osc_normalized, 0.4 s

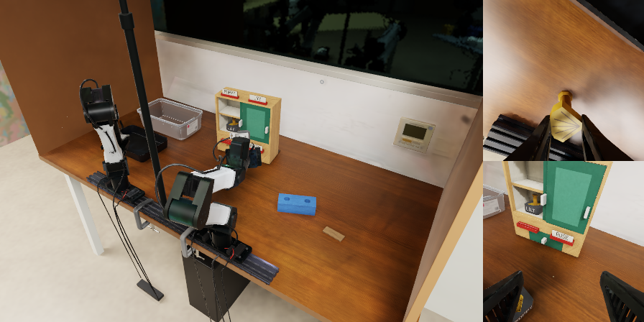R 287 -151 199, 88 40 -27, 45 -88 15, 78. L 107 388 54, -1 0 -100, 53 -85 0, 30. Camera -598 -742 901, 67 47 -57, 57 -82 -1

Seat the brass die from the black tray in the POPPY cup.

[-0.008, 0.112, 0.145, -0.067, -0.321, 0.300, -0.47, 0.018, 0.009, 0.229, -0.032, -0.111, 0.087, 1.00]
